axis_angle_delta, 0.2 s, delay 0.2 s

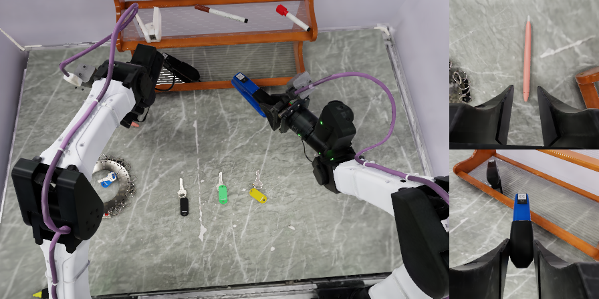R 476 -132 112, 80 58 -15, 59 -81 3, 33. L 490 248 68, 26 66 -71, 92 -39 -1, 36. Camera 147 -5 748, 31 -1 -95, -7 -100 -1

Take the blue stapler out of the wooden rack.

right position: -5.6 8.2 -0.7; rotation: -0.13 0.51 0.85 4.3; gripper: 0.0
left position: 0.0 0.0 0.0
